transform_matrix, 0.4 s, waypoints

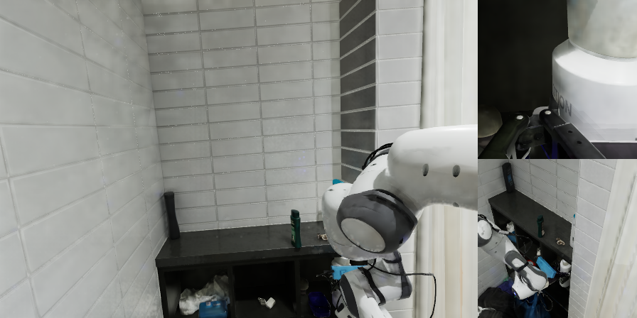R 663 -268 135, 83 -53 -17, -54 -84 0, 64. Camera 79 439 738, 89 -44 -13, -45 -89 -7
matrix: 0.144 -0.536 0.832 0.663 -0.093 -0.845 -0.527 -0.268 0.985 -0.001 -0.171 0.135; gripper: 0.064

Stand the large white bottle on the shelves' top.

matrix: 0.135 -0.547 0.826 0.574 -0.087 -0.837 -0.540 -0.212 0.987 0.001 -0.161 0.147; gripper: 0.024
